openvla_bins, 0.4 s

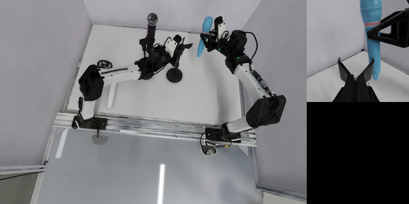R 263 -346 834, -56 -68 48, -83 48 -28, 34. L 141 -280 847, 74 -58 35, 67 70 -25, 28. Camera 986, 1 -35 -94

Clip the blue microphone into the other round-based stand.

109 125 134 136 124 120 0 128 128 128 128 128 128 0
